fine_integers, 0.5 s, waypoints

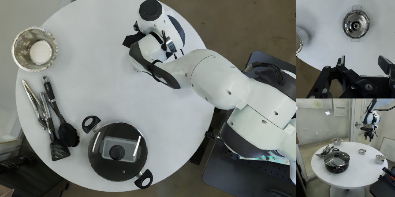R 597 -183 171, -1 0 -100, 99 -13 -1, 74. Camera 486 94 1393, 3 -4 -100, -93 -38 -1
59710,-18288,17143,-23581,-20685,71,7411

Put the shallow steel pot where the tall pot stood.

59695,-18367,17164,-23581,-20696,86,7370
